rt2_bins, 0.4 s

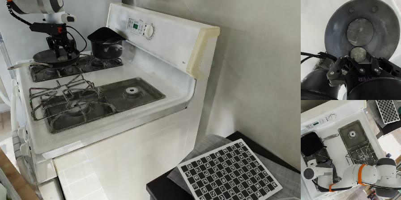R 517 472 53, 0 0 -100, -40 91 0, 64. Camera 70 -466 410, 66 53 -53, 65 -76 4

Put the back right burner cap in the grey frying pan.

0 128 128 128 127 128 128 31
